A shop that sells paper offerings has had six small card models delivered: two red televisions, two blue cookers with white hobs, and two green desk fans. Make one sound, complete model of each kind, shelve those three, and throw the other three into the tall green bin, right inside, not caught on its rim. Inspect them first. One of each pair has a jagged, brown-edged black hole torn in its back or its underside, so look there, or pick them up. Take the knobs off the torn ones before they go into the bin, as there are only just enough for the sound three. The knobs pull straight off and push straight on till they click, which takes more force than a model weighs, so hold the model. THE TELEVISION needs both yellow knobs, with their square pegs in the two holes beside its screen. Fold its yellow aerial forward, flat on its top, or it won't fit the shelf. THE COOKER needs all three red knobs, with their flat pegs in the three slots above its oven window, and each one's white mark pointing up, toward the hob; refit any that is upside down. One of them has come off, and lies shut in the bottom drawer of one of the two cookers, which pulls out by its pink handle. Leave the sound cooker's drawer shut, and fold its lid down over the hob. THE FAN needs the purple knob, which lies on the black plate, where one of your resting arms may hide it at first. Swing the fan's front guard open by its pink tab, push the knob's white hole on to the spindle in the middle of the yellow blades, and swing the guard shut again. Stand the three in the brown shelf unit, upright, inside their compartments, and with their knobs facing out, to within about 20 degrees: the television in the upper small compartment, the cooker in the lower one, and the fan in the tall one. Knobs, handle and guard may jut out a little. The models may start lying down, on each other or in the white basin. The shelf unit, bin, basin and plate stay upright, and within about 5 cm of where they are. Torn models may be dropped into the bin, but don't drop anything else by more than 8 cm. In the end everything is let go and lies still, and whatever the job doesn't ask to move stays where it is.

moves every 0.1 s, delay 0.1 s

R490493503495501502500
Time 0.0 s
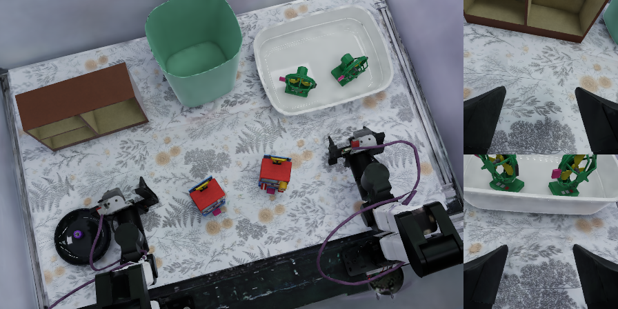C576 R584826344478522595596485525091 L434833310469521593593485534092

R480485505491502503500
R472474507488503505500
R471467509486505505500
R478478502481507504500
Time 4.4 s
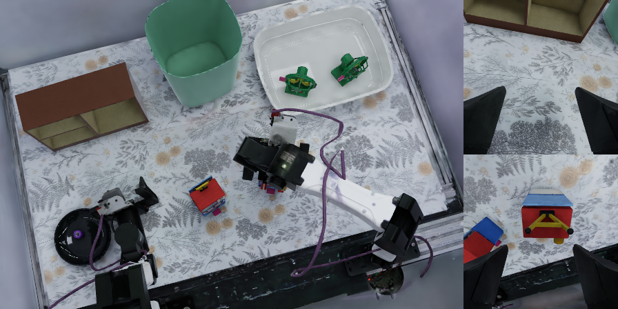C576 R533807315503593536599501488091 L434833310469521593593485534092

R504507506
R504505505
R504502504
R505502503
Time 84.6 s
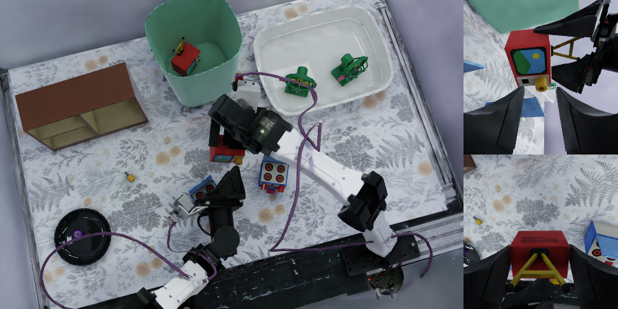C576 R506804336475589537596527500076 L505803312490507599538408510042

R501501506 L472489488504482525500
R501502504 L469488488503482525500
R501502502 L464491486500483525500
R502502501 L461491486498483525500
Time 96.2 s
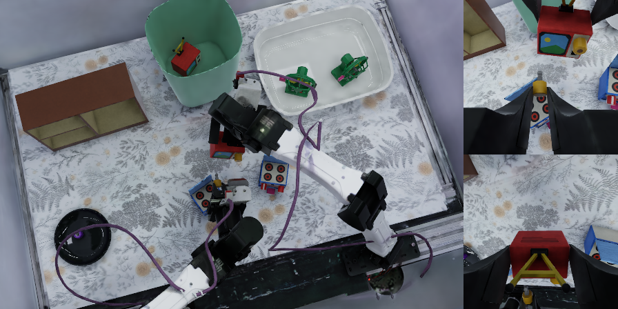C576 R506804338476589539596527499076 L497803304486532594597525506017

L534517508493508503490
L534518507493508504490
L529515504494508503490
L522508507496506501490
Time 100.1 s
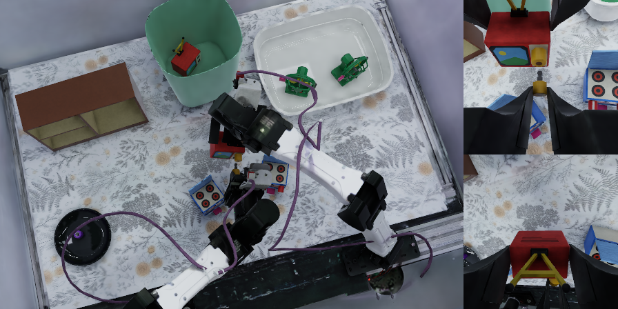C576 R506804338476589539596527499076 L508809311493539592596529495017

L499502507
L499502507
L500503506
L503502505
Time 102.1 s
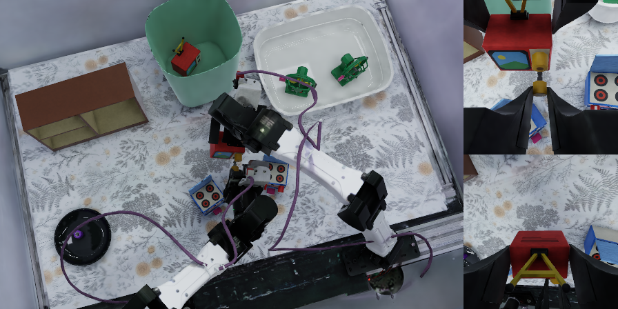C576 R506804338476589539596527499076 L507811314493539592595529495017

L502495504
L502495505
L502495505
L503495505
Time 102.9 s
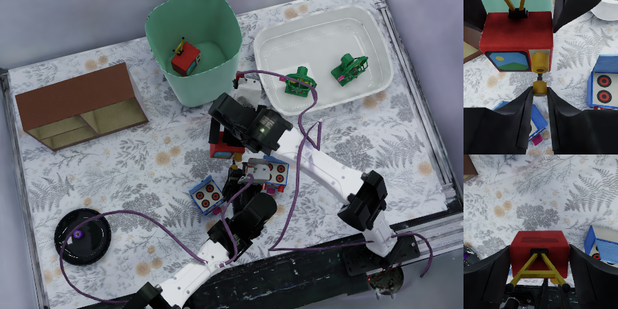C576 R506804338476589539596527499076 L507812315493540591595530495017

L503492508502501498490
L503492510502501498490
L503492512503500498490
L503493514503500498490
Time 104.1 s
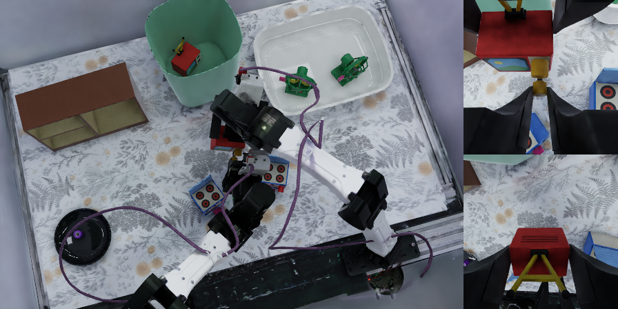C576 R507804341477587543596527497076 L507813320493541591595531493017

R499501491497498500490 L503488510504500496490
R498501492497498500490 L503487509504500496490
R498501492497498500490 L503487509504499496490
R498501492497498500490 L503487509504499496490
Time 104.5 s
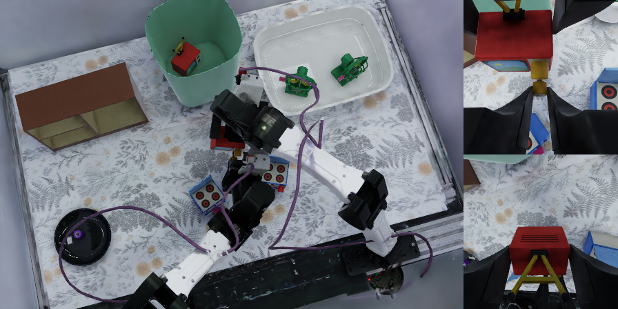C576 R507804341476587543596527497076 L507814320493541591595532493017

R498501492498498500490 L503487508504499496490
R498500493 L503486508504499496490
R498501493 L504486508505499496490
R499500493 L504486508505499496490
R499500494 L504486508505499496490
R499500494 L504486507505499496490
R499501494 L504486507505499496490
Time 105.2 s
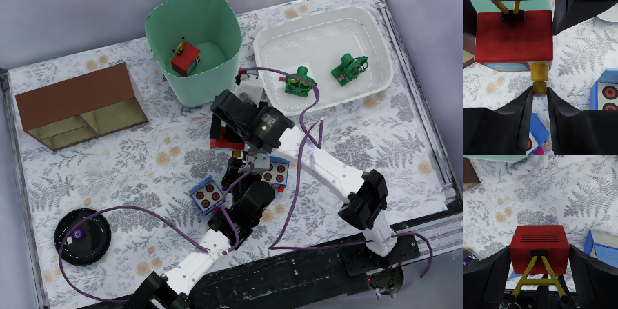C576 R507804341476588542596527497076 L507814321493542591595532493017

R499501494 L504485507505499496490
R499501494 L504485507505499496490
R499500494 L505483495505499496490
R499500494 L505482486505499496490
R499500494 L505481479505499496490
R499500495 L504480475505499496490
R499499499 L502481476505499495490
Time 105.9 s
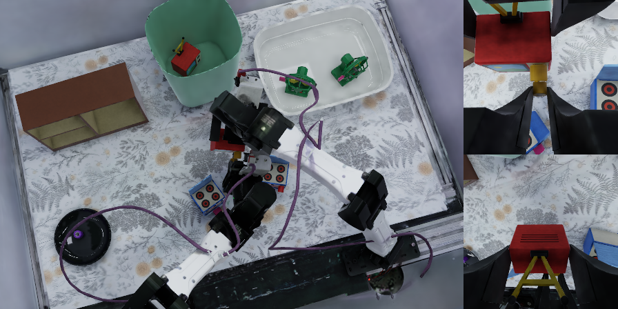C576 R507804339476589540596527498076 L508814319493542591594532492017

R500499503 L499485478504498496490
R500498510503502501490 L499489481503498496490
R501498512504503500490 L499489481503498497490
R502498513505503500490 L499489483504499497490
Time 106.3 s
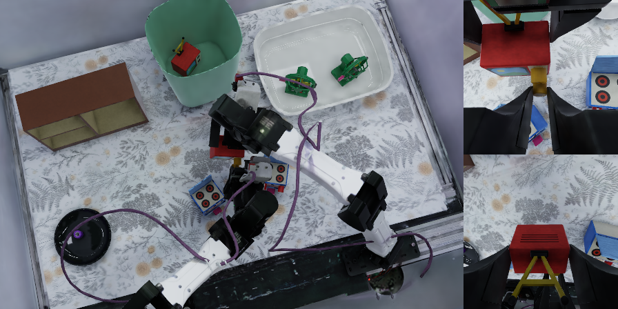C576 R506805335475590535596527500076 L508812315493541591595531493017

R502498514505503500490 L499490485503499498490
R501498513505503500490 L497492488503499498490
R502498513505503500490 L497494489503498499490
R501498513505503500490 L497494492503499499490
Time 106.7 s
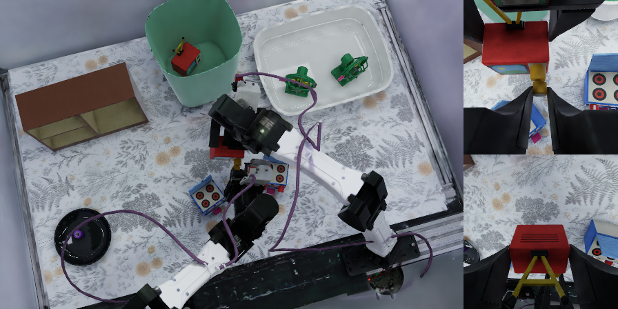C576 R506805335475590535596527500076 L508811314494540591595530493017

R501498512504503500490 L497494494503499499490
R500498507503502500490 L496498497
R500498506 L497501500
R500498505
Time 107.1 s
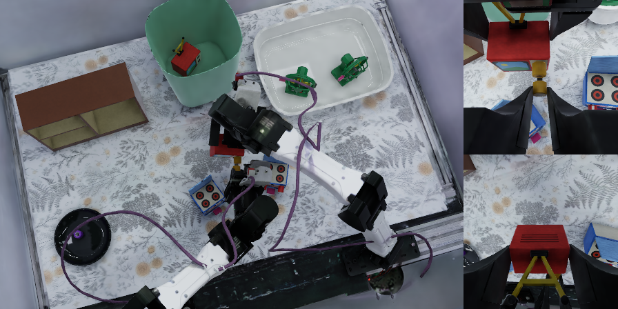C576 R506804337476589538596526500076 L509809314495538592596528494017

R499499503 L498501499
R499499503 L498501499
R499499503 L498501499
R499499503 L498501499
R499499503 L499501498
R499499502 L499501498
L499502498
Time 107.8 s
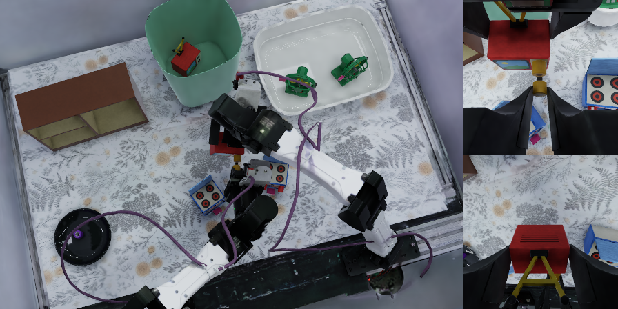C576 R507804338476589539596527499076 L509809314494538592596528494017

L498502498
L498502497
R499502499 L498503497
R499502499 L498503497
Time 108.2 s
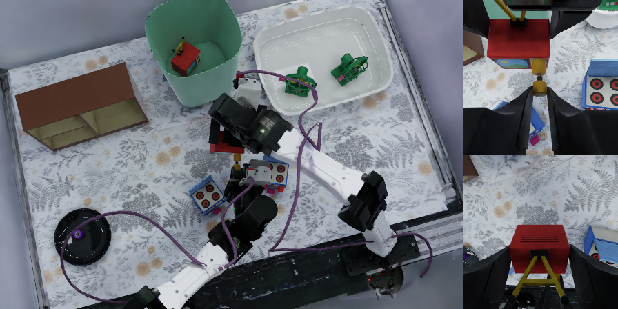C576 R506804338476588540596527499076 L509809314494537593596527495017

R499502499 L498503497
R500503498 L499503497
R500503498 L499502498
R501502498 L499502498
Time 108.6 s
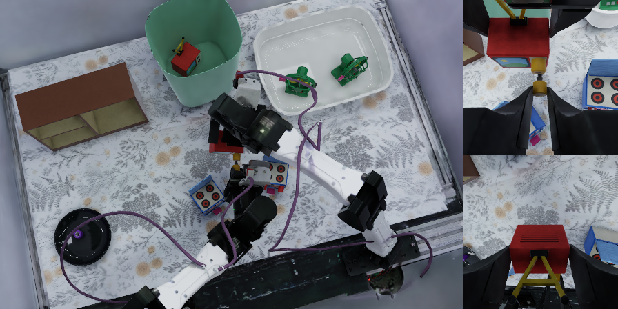C576 R506804338476588540596527499076 L508809314494537593596528495017

R501502498 L499502498
R501502498 L499502498
R501502498 L499502499
R501502498 L499502499
R501502499 L499502500
R501502499
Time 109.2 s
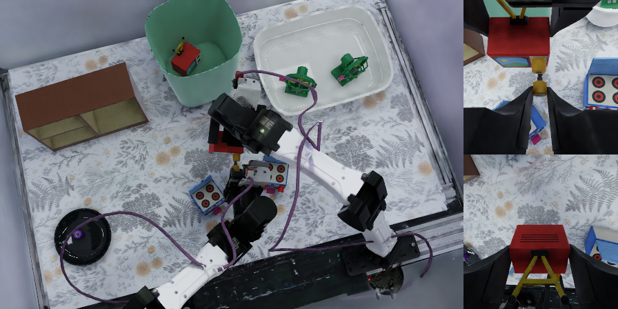C576 R506804338475588540596527499076 L508809314494538592596528495017

R501502499
R501502500
R501501499
L493497495
L485494490
R501506499499500498490 L474489483
R501511499498500497490 L466485479
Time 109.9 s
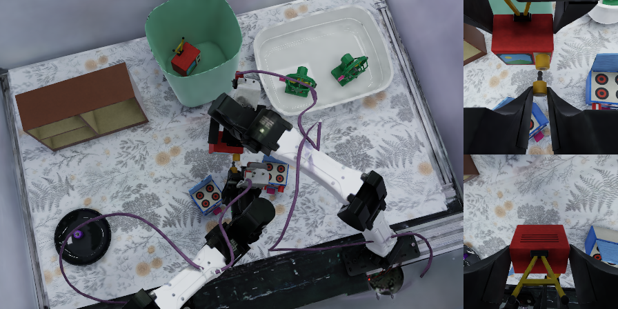C576 R506804338475588539596527499076 L505808311494538593596529495017

R501511499498500497490 L473489485
R500519499497501495490 L472492485
R500525499496501493490 L471496484496501501490
R500520499497501494490 L477503487495501502490
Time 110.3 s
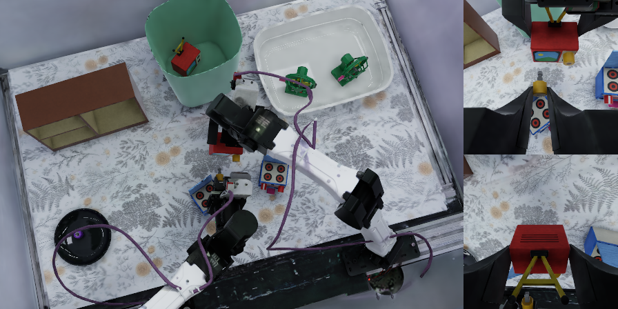C576 R506808338478590538597524499076 L497801306494535594596527497017

R500526498496502492490 L477500487496501501490
R499526498497502491490 L480500488497502501490
R498530498496503490490 L485506491496502502490
R498536498496503488490 L490507494496502502490
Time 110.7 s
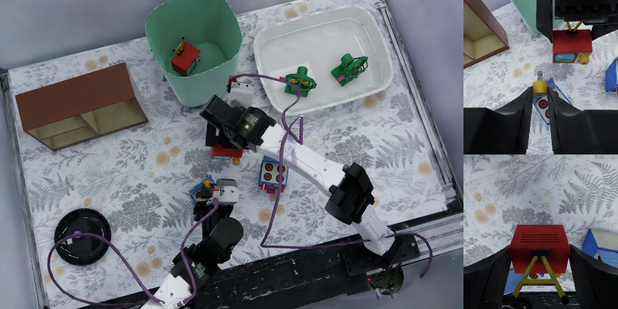C576 R506818339485593532598517496076 L490799302493535593596527497017

R500537496496503487490 L498507499496502501490
R501532495496502487490 L501510501496502502490
R501518495498501491490 L501509502497502501490
R501511494500500494490 L501507503
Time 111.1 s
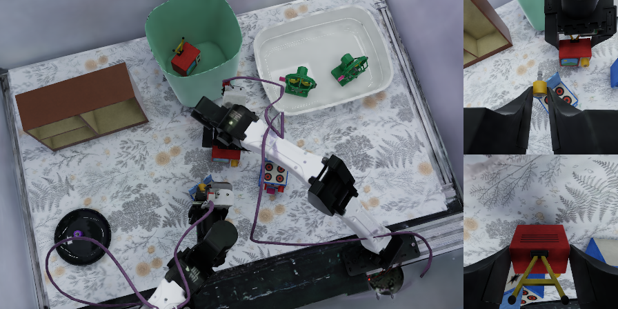C576 R505832340496596526600506493076 L488798301493536593596528496017

R502508493501500496490 L501507503
R502505494502500497490 L501506502
R502508494502500497490 L502505501
R500509495502500498490 L501502500
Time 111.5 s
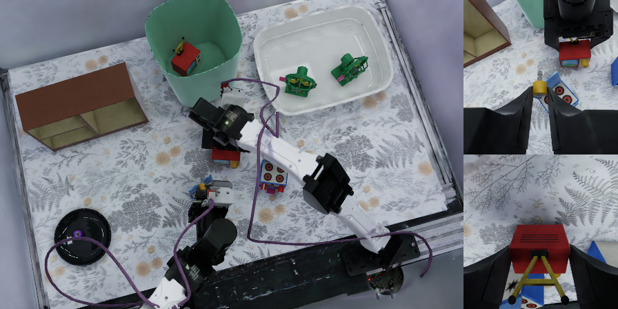C576 R506835339499597525600503492076 L488800301494538592596529494017

R499507496503500499490
R498504496503500499490 L500498501
R498501496503499499490 L500498501
R498502496 L500498501
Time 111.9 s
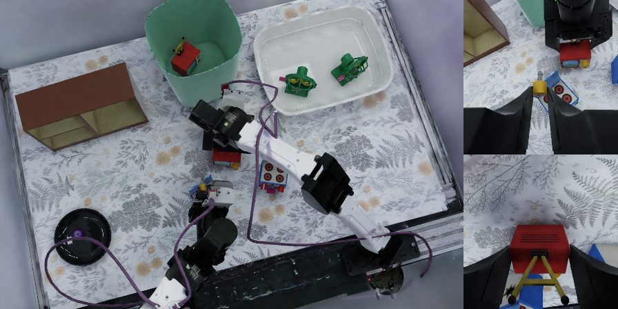C576 R506838339500597525600502492076 L488801301494539592596529494017

R498502496 L501498501
R499502496 L500498501
R499502496502500499517 L501498501
R498502496502500499517 L500498501
R498502497502500499516
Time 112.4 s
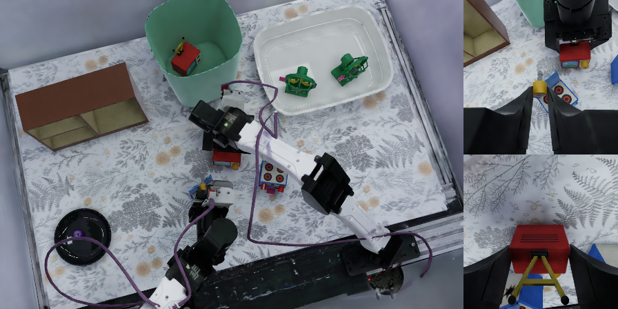C576 R506838339500597525600502492082 L488801301494538592596529494017

R499501496
R500500496
R501500496
R501498499
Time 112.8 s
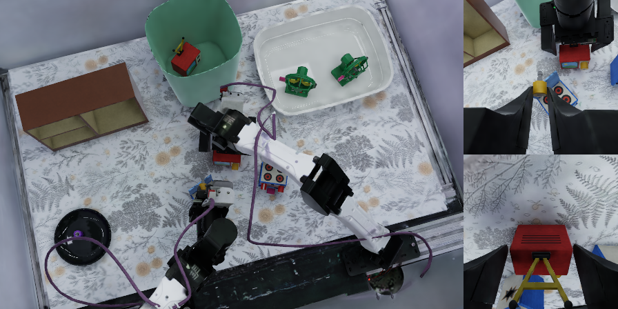C576 R505839338500597526600502492091 L488800301495538592596528494017

R502498501503500500500
R501499502504500500500
R500501502508500500500
R497498502512500502500
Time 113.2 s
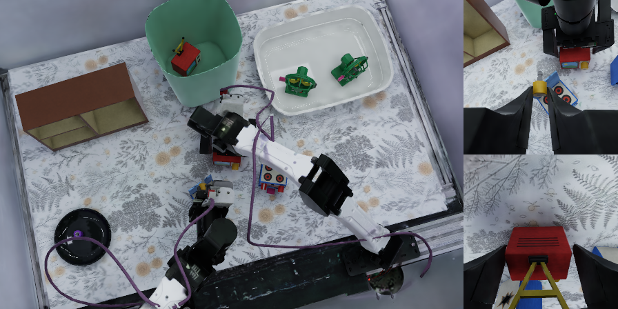C576 R506841338503596529600499493091 L488800301494538592596528494017

R497498501510500502500
R495498502510501502500
R494497506509501503500
R495497506508501503500
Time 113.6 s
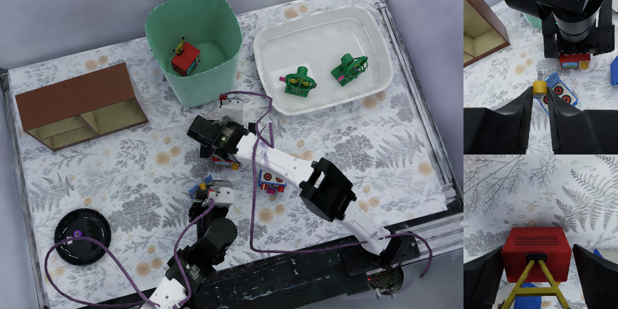C576 R507841338504592538600499492091 L488800301494538592596528494017

R495498502505500502500
R496498502503500502500
R496498500
R498498500
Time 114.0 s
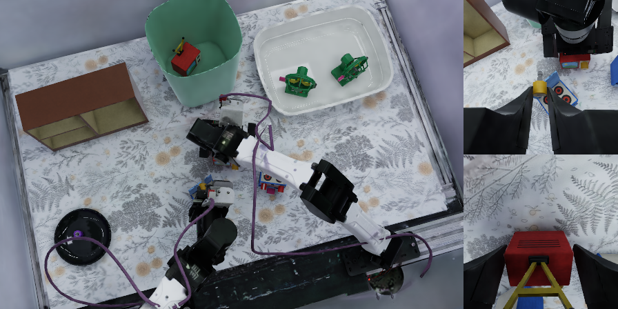C576 R506841339503591542600500492091 L488800301494538592596528494017

R498497499
R499497498
R499497498
R499497498499500501460
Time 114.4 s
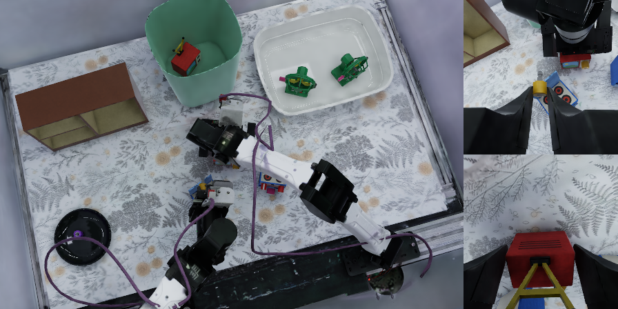C576 R506841339503590543600501492091 L488800301494538592596528494017

R499497498499500501460
R499497498499500501460
R499497498499500501460
R499497498499500501460
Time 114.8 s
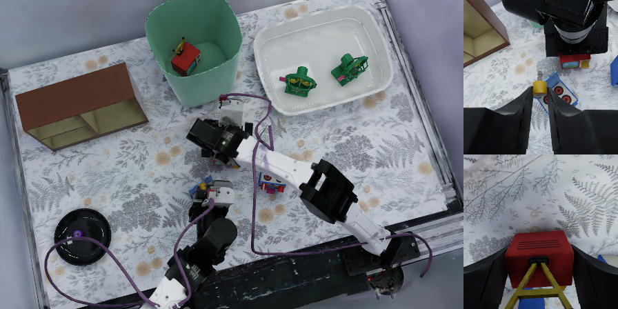C576 R506841339503590543600501492077 L488800301494538592596528494017

R499497498499500501460
R500497498
R500498499
R500498499
